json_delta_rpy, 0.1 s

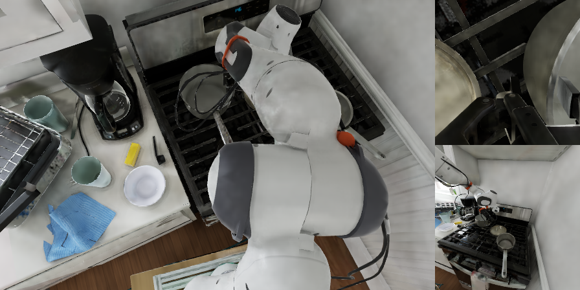R 611 -163 115, 7 28 -96, 24 93 29, 39. Camera 152 30 894, 33 -11 -94, -24 -97 2

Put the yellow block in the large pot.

{"arm": {"position": {"x": -1.9, "y": -0.6, "z": 13.5}, "rotation": {"roll": -0.7, "pitch": 0.3, "yaw": -0.3}}}
